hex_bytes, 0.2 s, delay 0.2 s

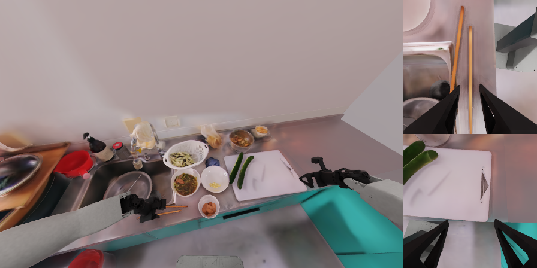R 594 647 325, -11 86 49, 98 0 22, 89. L -239 776 186, 37 93 5, 15 -1 -99, 38. Base. Camera 998, 0 69 72, 100 0 0

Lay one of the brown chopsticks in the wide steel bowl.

80080080080080080002C7DE7FC83B800800800951800800800
